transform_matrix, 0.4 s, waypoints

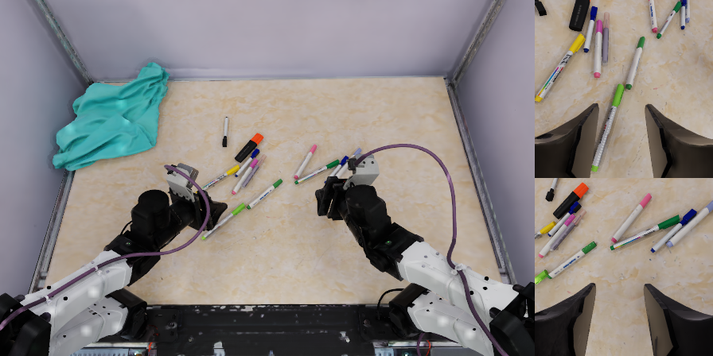R 277 -148 130, 88 27 -38, 17 -95 -28, 51. L 260 124 120, 75 -57 -34, -49 -82 28, 45. Camera -156 -26 969, 49 2 -87, 0 -100 -3
right matrix: 0.438 0.166 0.884 0.277 -0.182 -0.946 0.268 -0.148 0.880 -0.278 -0.384 0.130; gripper: 0.051
left matrix: 0.435 -0.495 0.752 0.260 0.040 -0.824 -0.565 0.124 0.899 0.276 -0.339 0.120; gripper: 0.045

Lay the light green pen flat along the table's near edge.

right matrix: 0.370 0.571 0.733 0.257 0.186 -0.818 0.544 -0.108 0.910 -0.065 -0.409 0.110; gripper: 0.050
left matrix: 0.490 -0.655 0.575 0.240 -0.330 -0.750 -0.573 0.134 0.807 0.091 -0.584 0.080; gripper: 0.031
